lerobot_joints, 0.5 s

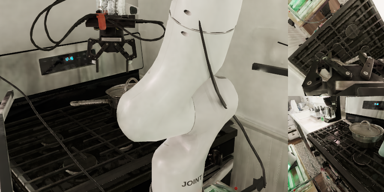R joints -13 -19 -4 -136 1 112 23, 406 -122 300, -6 7 -100, 65 76 1, 88. Camera -437 456 623, 71 -60 -37, -64 -77 -1
{"j1.pos": -13.4, "j2.pos": -18.8, "j3.pos": -4.5, "j4.pos": -135.7, "j5.pos": 0.9, "j6.pos": 112.5, "j7.pos": 22.6, "grip.pos": 100}

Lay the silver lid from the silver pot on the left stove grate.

{"j1.pos": -17.2, "j2.pos": -3.0, "j3.pos": -6.7, "j4.pos": -121.0, "j5.pos": 0.8, "j6.pos": 111.8, "j7.pos": 36.7, "grip.pos": 100}
